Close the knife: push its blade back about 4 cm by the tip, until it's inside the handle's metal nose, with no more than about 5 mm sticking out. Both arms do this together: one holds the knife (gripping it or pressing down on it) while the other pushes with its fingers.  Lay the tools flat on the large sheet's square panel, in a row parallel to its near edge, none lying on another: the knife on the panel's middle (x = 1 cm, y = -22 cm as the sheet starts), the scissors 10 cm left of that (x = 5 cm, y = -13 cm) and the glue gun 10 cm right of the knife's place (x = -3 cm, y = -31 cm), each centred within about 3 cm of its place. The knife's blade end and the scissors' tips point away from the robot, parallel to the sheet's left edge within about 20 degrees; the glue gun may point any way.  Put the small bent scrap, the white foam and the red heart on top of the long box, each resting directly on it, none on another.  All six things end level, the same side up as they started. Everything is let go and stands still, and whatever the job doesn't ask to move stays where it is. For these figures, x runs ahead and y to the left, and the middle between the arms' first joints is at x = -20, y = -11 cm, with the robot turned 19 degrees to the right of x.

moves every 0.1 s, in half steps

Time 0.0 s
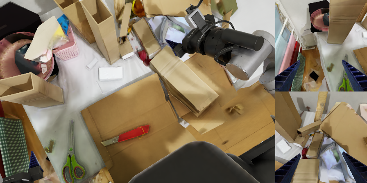C579 R536695341442559556569499573104e620667257 L411695237475558578596503529103e459668128

R492504494498498499500e496502503
R469514476494492499500e489506510
R436526452489484499500e478512518
R409534426484476497500e467516528
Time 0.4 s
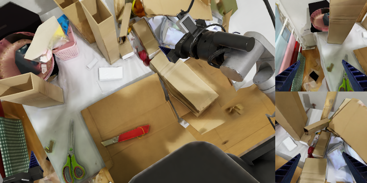C579 R528699334438562548563502578104e616669260 L411695237475558578596503529103e459668128

R391538399483466494500e455518538
R381538377482460491500e446516543
R384540357483454485500e437514548
R397538345486450482500e430510549
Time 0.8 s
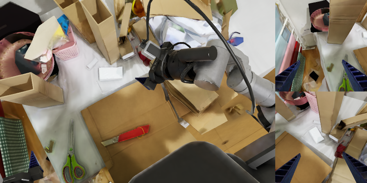C579 R505708308434572520538509592104e605671269 L411695237475558578596503529103e459668128

R415536338488446479500e428506550
R442536337493444472500e423500550
R467532349500446471500e425494546
R492532368506448469500e429488542
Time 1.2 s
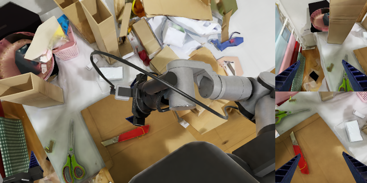C579 R495715276448585494502508600104e590671279 L411695237475558578596503529103e459668128

R512532391510450469500e432484536
R528530414514454471500e439482531
R535526435515462474500e448482526
R535520459513470477500e457482521
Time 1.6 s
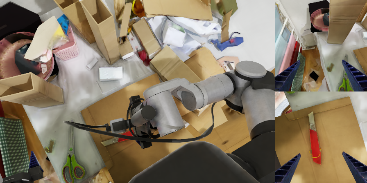C579 R500721260469594489473502596104e578668285 L411695237475558578596503529103e459668128

R529514476510476483500e468486516
R519508487507486490500e480492508
R507504494504494497500e492498503
hold
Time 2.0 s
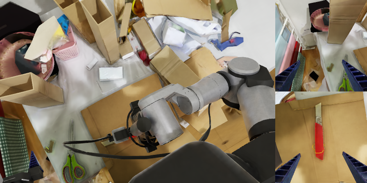C579 R503723257475596491465500594104e575666286 L411695237475558578596503529103e459668128

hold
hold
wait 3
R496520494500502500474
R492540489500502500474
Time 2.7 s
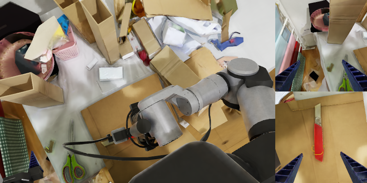C579 R502725257474596492466499594087e574667286 L411695237475558578596503529103e459668128

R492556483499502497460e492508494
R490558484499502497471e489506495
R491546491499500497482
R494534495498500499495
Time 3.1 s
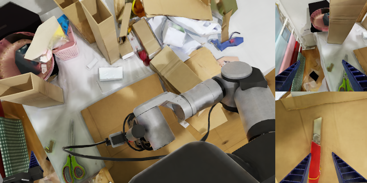C579 R500735254475596491466500594051e573669284 L411695237475558578596503529103e459668128

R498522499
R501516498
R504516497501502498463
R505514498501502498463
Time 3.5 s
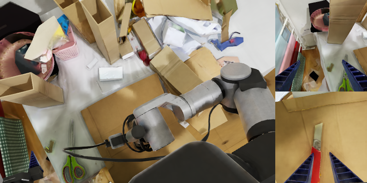C579 R500736253475596490465501594039e573669283 L411695237475558578596503529103e459668128

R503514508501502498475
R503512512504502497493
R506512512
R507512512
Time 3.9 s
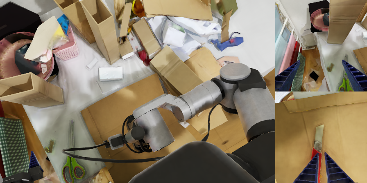C579 R499736252474596490465501594016e572670283 L411695237475558578596503529103e459668128

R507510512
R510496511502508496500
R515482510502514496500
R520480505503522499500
